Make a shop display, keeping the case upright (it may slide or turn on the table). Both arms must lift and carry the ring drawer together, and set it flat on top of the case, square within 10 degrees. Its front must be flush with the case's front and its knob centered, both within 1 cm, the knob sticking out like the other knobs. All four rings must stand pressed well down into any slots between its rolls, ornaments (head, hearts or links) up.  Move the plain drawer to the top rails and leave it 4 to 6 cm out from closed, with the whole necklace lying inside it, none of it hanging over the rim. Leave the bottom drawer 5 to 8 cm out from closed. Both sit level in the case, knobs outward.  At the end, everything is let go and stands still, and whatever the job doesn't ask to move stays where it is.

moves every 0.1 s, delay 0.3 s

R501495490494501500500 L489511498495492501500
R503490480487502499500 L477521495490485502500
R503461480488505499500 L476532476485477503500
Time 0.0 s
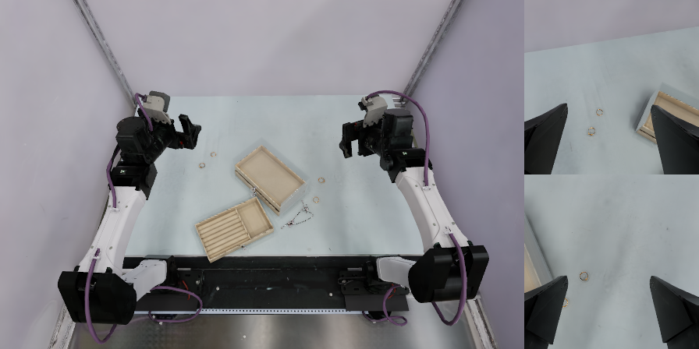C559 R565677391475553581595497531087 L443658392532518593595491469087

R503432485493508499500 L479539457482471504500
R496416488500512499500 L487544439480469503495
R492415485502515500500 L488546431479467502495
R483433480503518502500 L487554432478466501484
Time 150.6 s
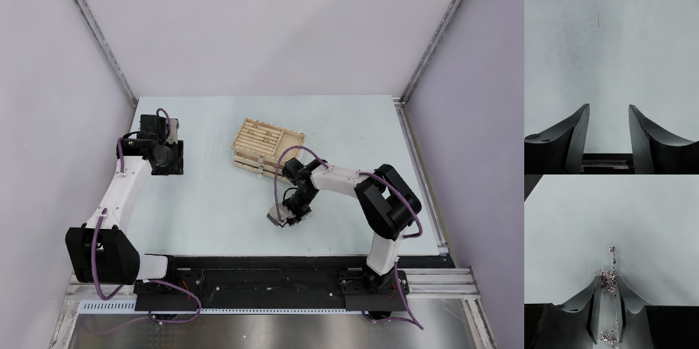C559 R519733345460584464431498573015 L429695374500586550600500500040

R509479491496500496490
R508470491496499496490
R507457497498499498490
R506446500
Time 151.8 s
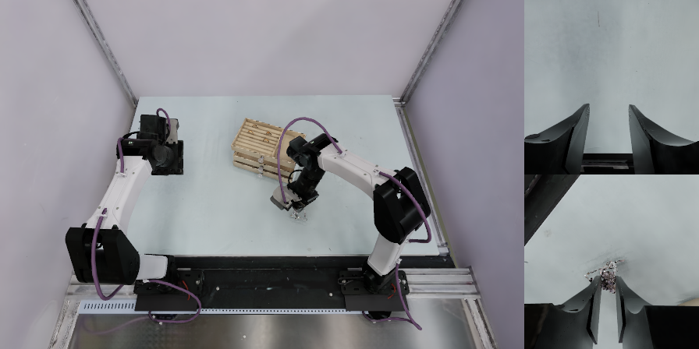C559 R522710348463584461430503572015 L429695374500586550600500500040

R505483500
R504484500
R504484502503501501490
R503484502503501501490
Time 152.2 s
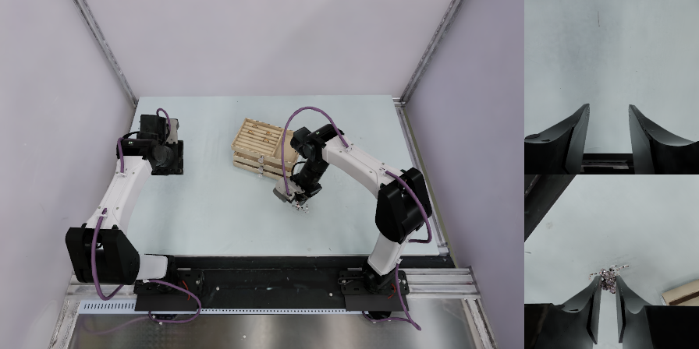C559 R523705350462584462431501572015 L429695374500586550600500500040

R503485502503501502490
R502489501
R502496500
hold
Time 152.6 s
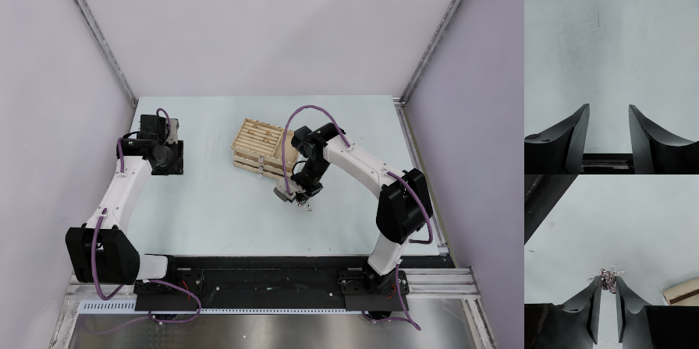C559 R524703350461584462431501572015 L429695374500586550600500500040

R499502501
R499502501
R499502501
R499502501
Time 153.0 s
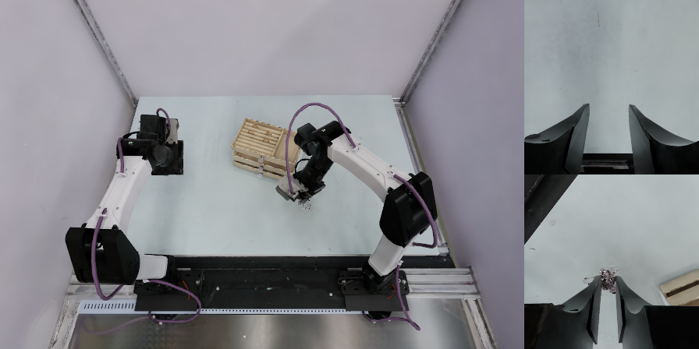C559 R524700350460584464431499573015 L429695374500586550600500500040

R499502501
R499502501
R499502501
R499502501
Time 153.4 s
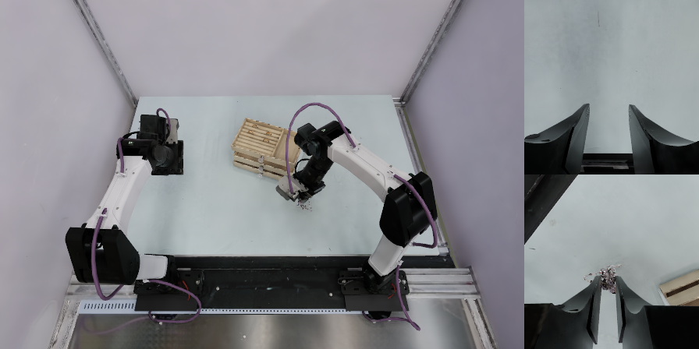C559 R524700350460584464431498573015 L429695374500586550600500500040

R499502501
R499502501
R499502501
R499501501
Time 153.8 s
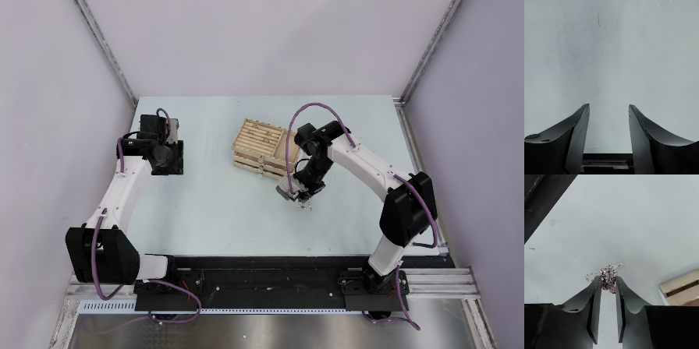C559 R524700350460584464431498573015 L429695374500586550600500500040

hold
hold
hold
hold
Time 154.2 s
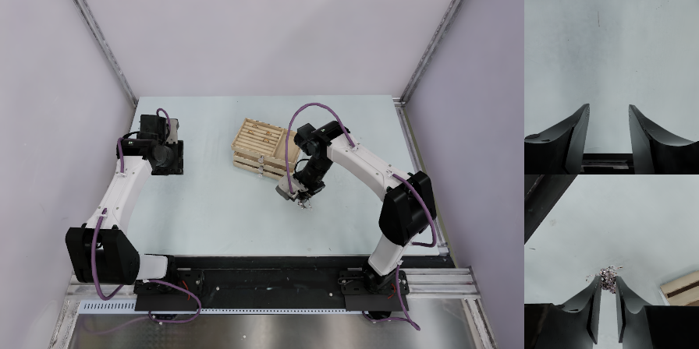C559 R524701350461584464431499573015 L429695374500586550600500500040

hold
hold
hold
hold
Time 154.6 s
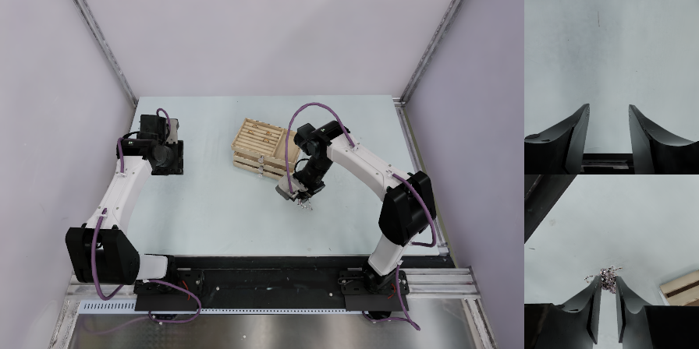C559 R524701350460584464431499573015 L429695374500586550600500500040

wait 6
L501490516508496500500
L502479531516493500500
L527472534529497499500
L551468530540502498500
L574472518545509495500
L580470510548511492500
L574469512547509489500
L570471513544507487500
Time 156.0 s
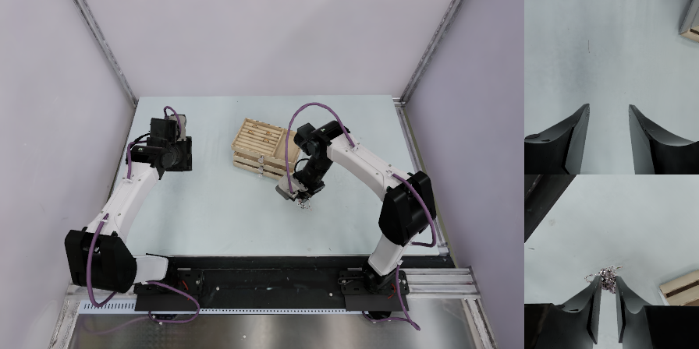C559 R524701350460584464431499573015 L438693379501575566600501496040

L562473513540505485500
L556471512538504483500
L549472510534503483500
L546476508531503484500
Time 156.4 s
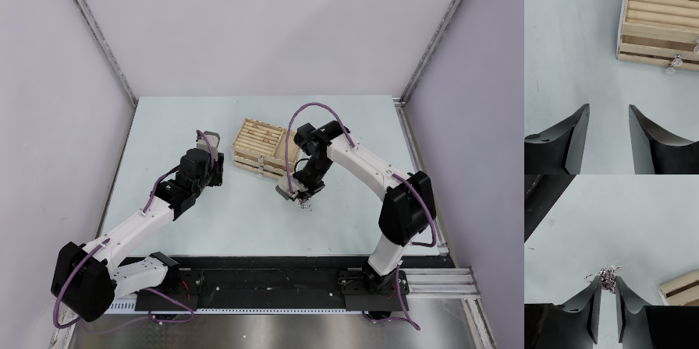C559 R524701350460584464431499573015 L463694377519547586597501478040

L540488505524503488500
L534499503518502492500
L530503501512501495500
L529503501509501496500
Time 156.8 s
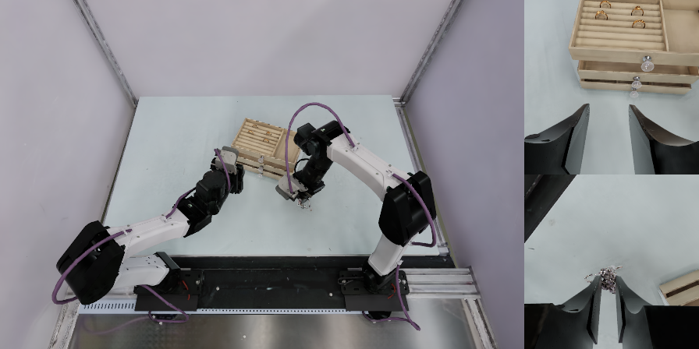C559 R524701350460584464431499573015 L479696378530524592595499469040

L521496501507500496500
L512492503506499496500
L506485504506498495500
L504482504506498495500
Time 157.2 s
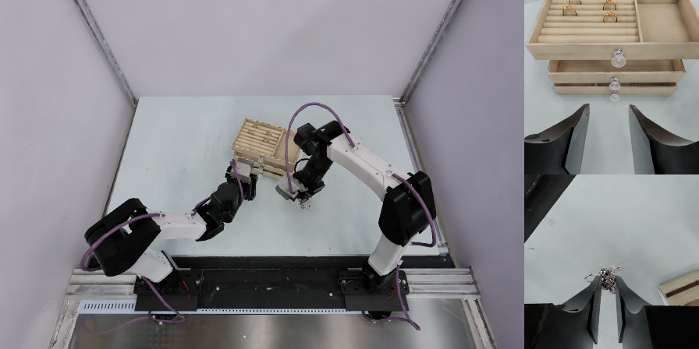C559 R524701350460584464431499573015 L488704377535518592593501464040

L504485503505498496500
L504487502504499497500
L504488502503499497500
L504489501503499498500
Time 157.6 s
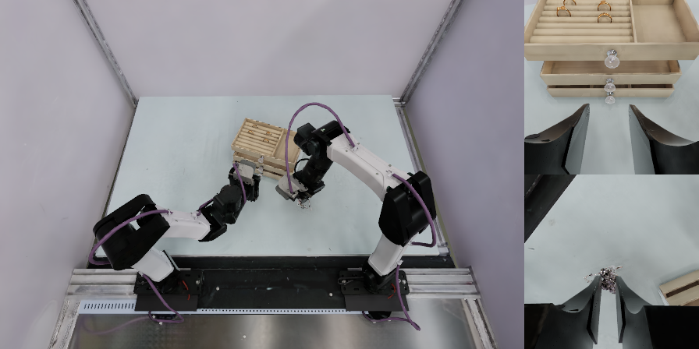C559 R524701350460584464431499573015 L490704378535516592594501465040

L504490501503499498500
L503490502503499498500
L502492503502500498500
L501494503
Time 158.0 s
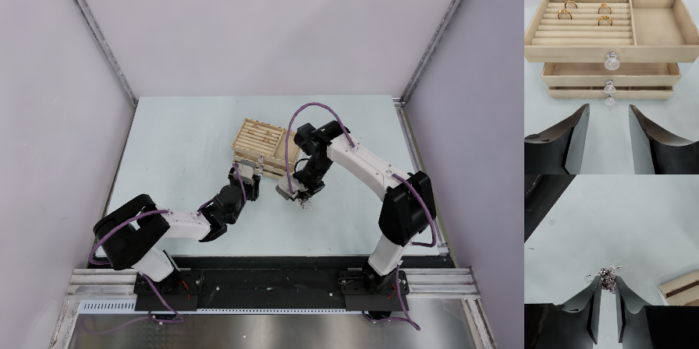C559 R524701350460584464431499573015 L490704378534515593594500465040

L501497501
hold
hold
hold
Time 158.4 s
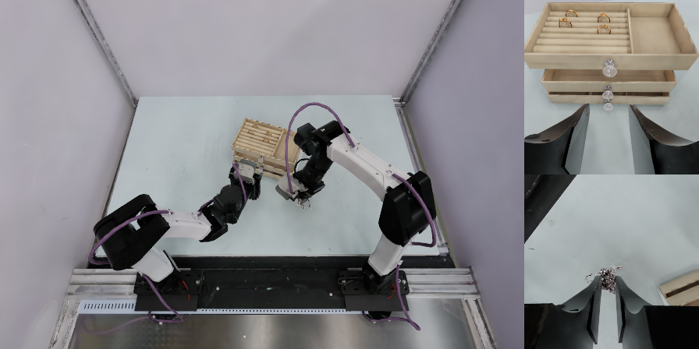C559 R524701350460584464431499573015 L491701378534512593594500466040

L504521501493503502500
L508542501486506504500
L511558518483504505500
L511568533482501505500
L509567534485500505500
L507562527488500504500
L506541516492501502500
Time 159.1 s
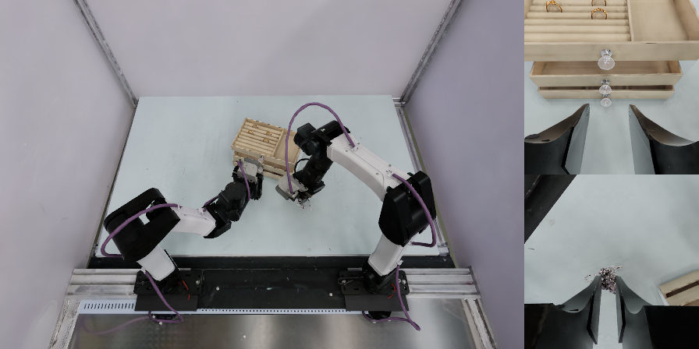C559 R524701350460584464431499573015 L492710382535521591593500464040

L507520514496501499500
L506503510499501496500
L504498506500500496500
L501503501
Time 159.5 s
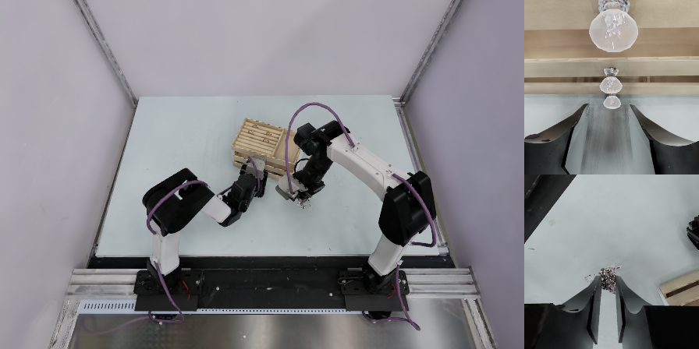C559 R524701350460584464431499573015 L494729390531535588594503465040

L500505499
L500505499
L500505499
L500505499
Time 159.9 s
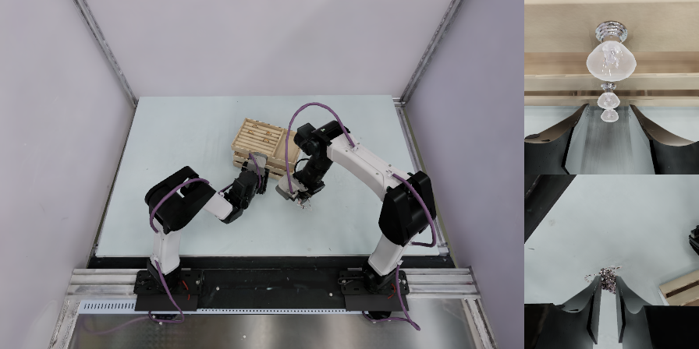C559 R524701350460584464431499573015 L495728393532533589594502465040

L500503500
hold
hold
hold
hold
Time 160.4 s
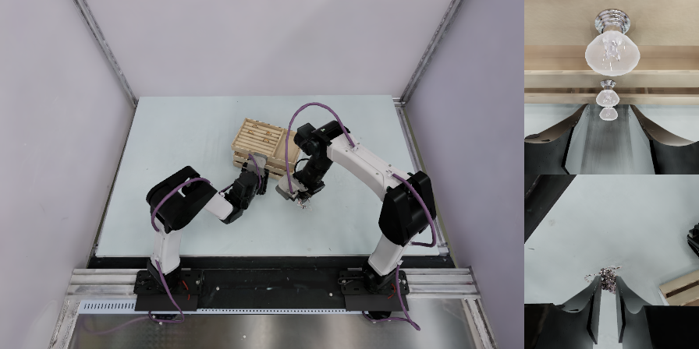C559 R524701350460584464431499573015 L495729393532534588594500465040

hold
L500500500500500500460
L500500500500500500460
L500500500500500500473
L500500500500500501483
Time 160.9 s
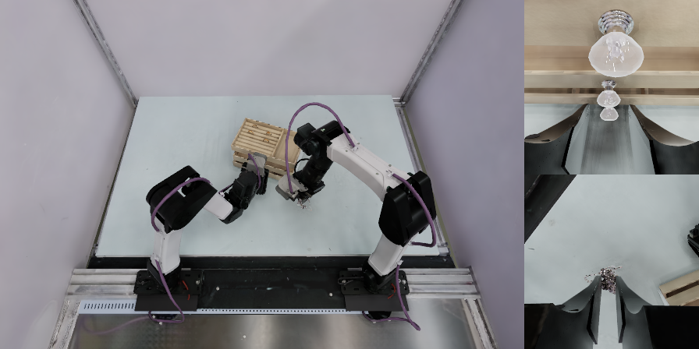C559 R524701350460584464431499573015 L495729393532534588594500466034

L499499501501500500483
L499497502501499499483
L496497494
L493497487
L490498477
L486498469
L484500465
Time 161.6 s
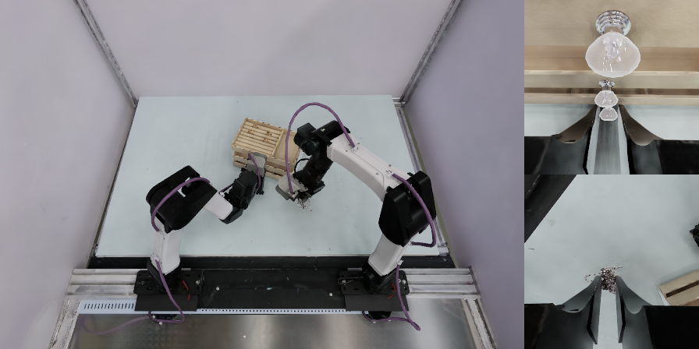C559 R524701350460584464431499573015 L495729393533534588594500465018

L485500464499499501490
L488501470
L490501475499500502490
L493501483
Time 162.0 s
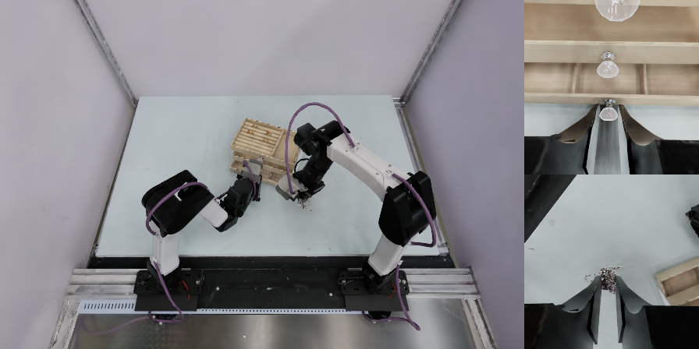C559 R524701350460584464431499573015 L492729386534533588594498465018

L494500488
L496500491500500502523
L496500492500500502523
L492506490497499504522
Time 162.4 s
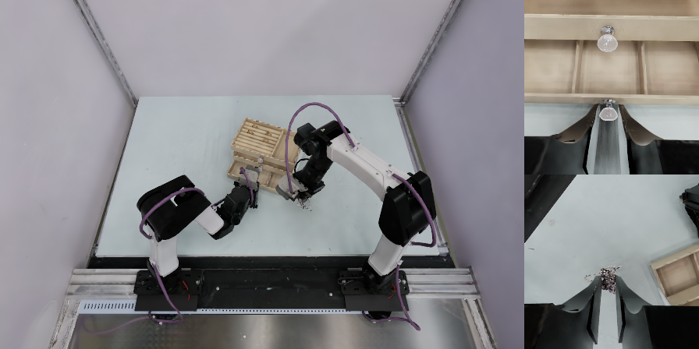C559 R524701350460584464431499573015 L490730380534533588594499465018

L488513488495498507500
L487504484494499508500
L488494481495500508500
L496472491498502503500
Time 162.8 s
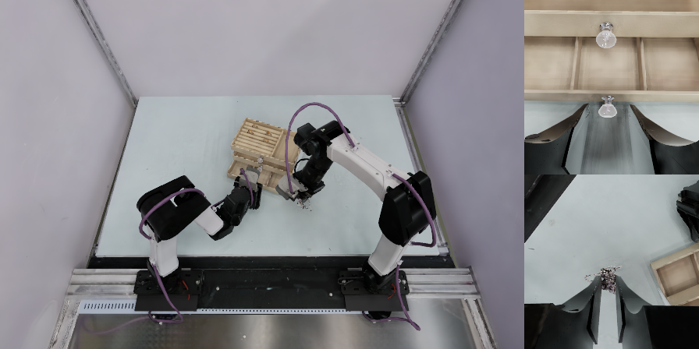C559 R524701350460584464431499573015 L490730379534534588593499464040

L504456504502502499500
L509464522503501498500
L516474536502500498500
L514495542
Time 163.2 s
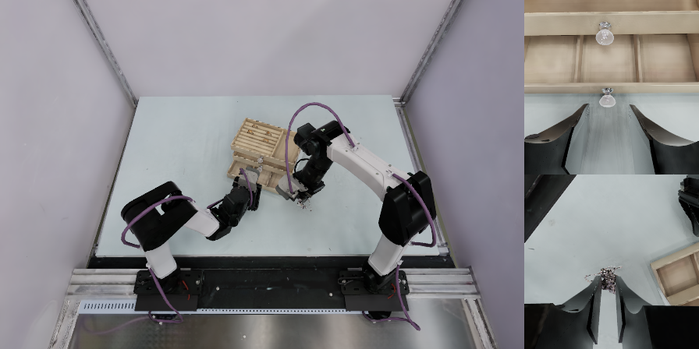C559 R524701350460584464431499573015 L489725376534536587593500463040

L512513540498500504500
L508524528497501506500
L506522520497501505500
L505511512499501503500
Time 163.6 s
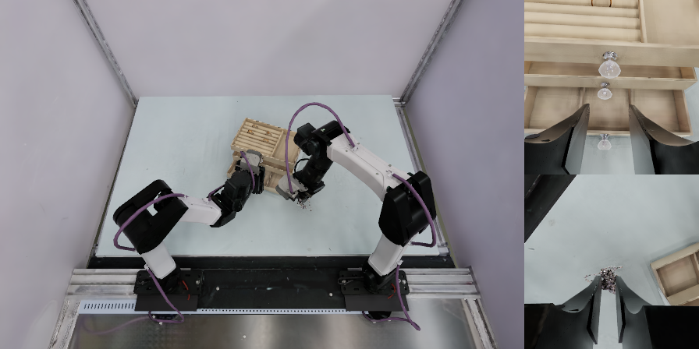C559 R524701350460584464431499573015 L494714388534529589594496466040

L504502508
L503499505
L502498504
L502499504
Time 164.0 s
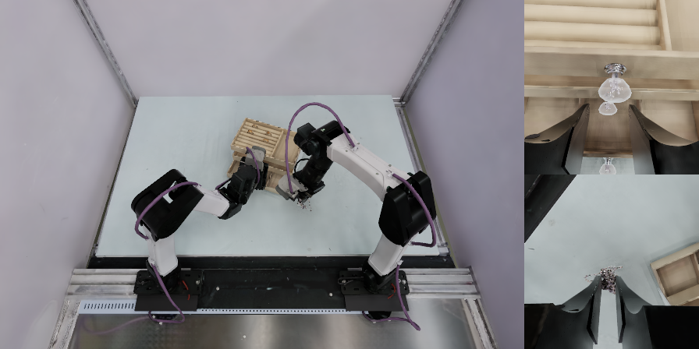C559 R524701350460584464431499573015 L495721393532534588594498466040

L502499504
L501499504
L500501502
L499502501
hold
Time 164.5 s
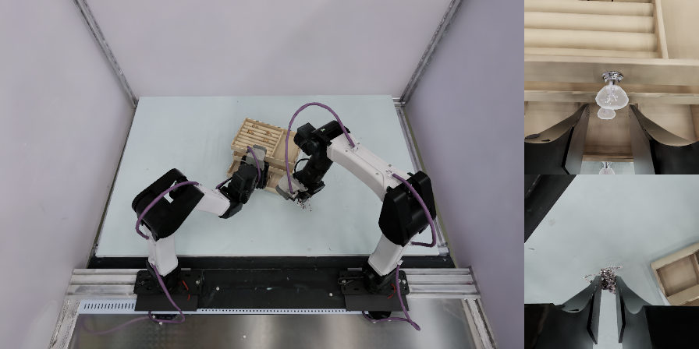C559 R524701350460584464431499573015 L496720394533533589594499466040

hold
hold
hold
hold
